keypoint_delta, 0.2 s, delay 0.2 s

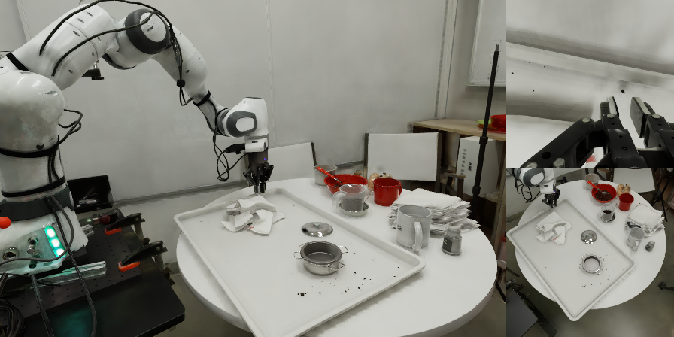R -3 430 1112, -1 100 0, 78 1 62, 21. Camera 485, -2 29 96, 100 7 0

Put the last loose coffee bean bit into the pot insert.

R501526502505501503498500498
